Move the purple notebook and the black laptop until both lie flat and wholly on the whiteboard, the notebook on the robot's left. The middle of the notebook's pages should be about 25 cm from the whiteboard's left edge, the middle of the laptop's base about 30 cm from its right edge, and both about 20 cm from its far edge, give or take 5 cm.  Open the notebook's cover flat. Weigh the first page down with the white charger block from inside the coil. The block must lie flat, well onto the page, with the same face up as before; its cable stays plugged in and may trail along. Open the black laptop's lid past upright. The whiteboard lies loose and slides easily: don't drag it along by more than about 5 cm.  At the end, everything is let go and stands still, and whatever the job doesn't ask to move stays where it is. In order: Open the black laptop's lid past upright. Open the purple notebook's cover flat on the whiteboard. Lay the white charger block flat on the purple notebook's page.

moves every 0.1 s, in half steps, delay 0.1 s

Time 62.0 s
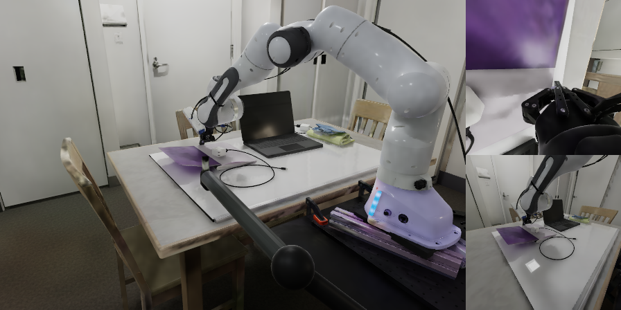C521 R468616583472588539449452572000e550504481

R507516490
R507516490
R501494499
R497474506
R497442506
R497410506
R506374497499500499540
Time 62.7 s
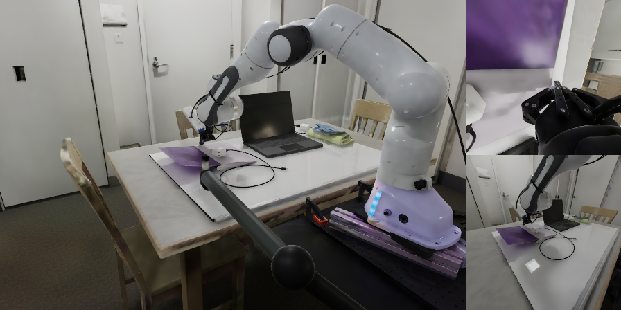C521 R467612583472588538449453572000e551501480

R516350487499500499540
R533346465500500497540
R546350447500500497540
R563372421500500497540
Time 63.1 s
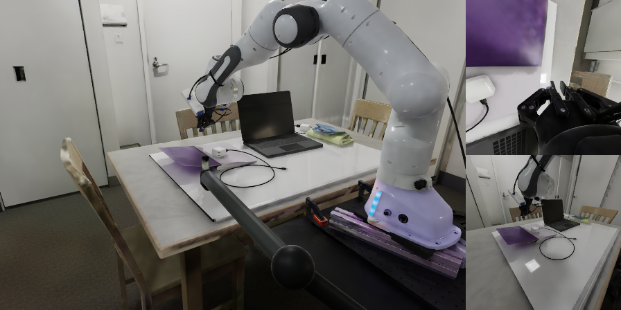C521 R467595581471588538449452572025e553490476

R576392403499500496540
R585414389499500496540
R590424384503502497539
R589428382504502499531
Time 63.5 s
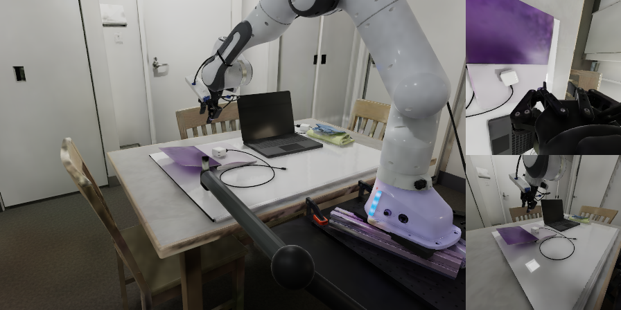C521 R475581566472589536448454572061e561472465

R589430382504504501521
R580432391503504503512
R575432399504504504500
R557438427504504504500
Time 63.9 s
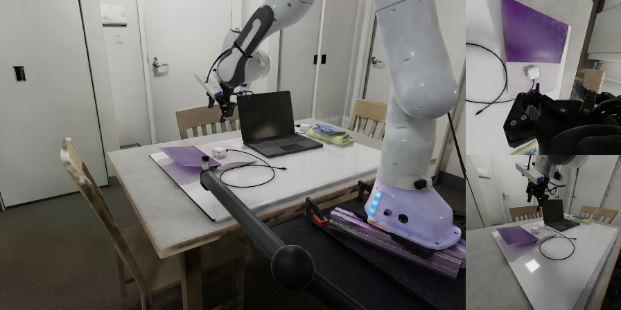C521 R487575548475590536447456572087e571459453

R540446450504504507500
R520456480504504507500
R506464506504504507500
R496468521506502506500
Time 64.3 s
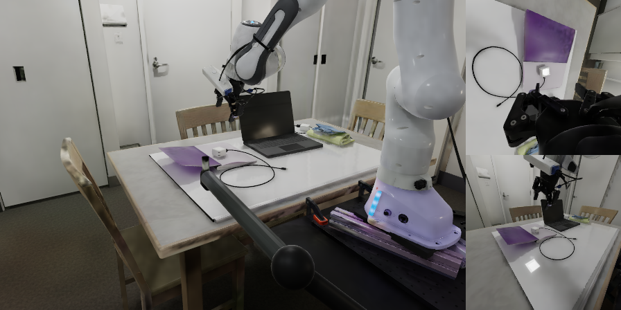C521 R495571536474590535447457573087e581453447

R490470530508502506500
R487470532508502506500
R487470532508502506500
R488474528507504504500
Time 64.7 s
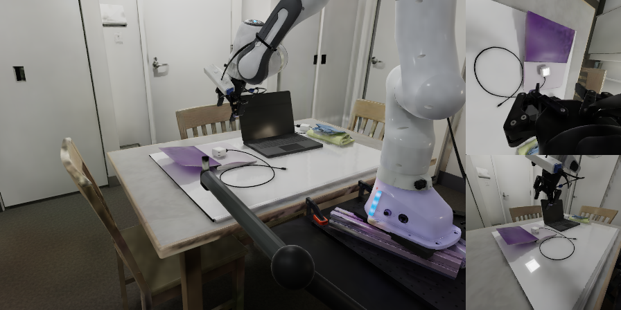C521 R495570536473589536448455572087e583452447

R488480523
R490486515
R491494508
R494500503
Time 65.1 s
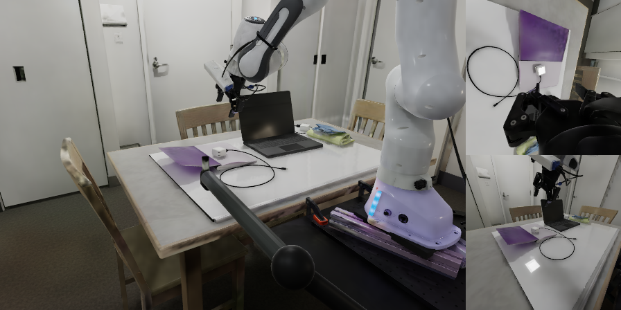C521 R494567539472588538449453572087e583452447

R499506501
R500508500
R501508501
R501506501
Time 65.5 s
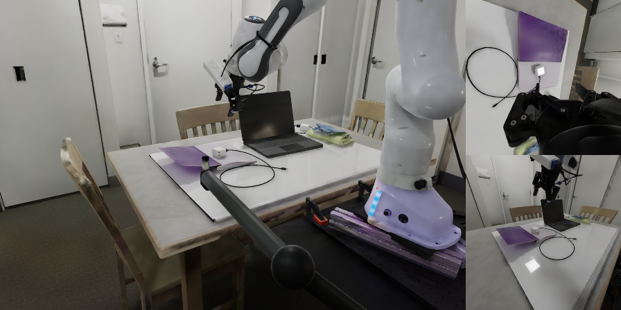C521 R494567539472588539449452572087e583452447

R500504503
hold
hold
hold
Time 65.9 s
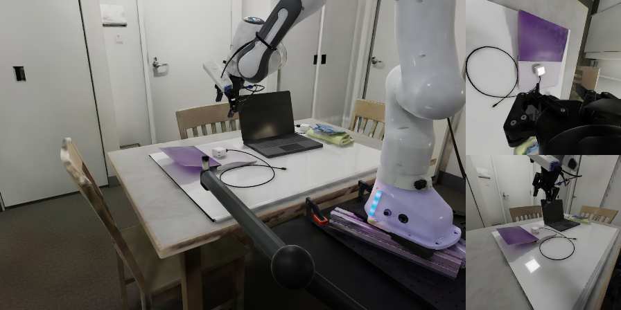C521 R494567539472588539449452572087e582452447

hold
hold
hold
hold
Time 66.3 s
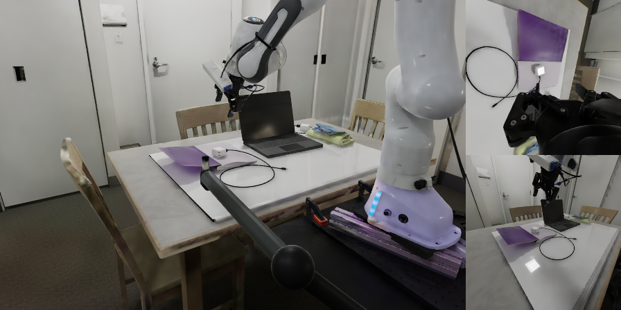C521 R494567539473588539449452572087e582452447

hold
hold
hold
hold
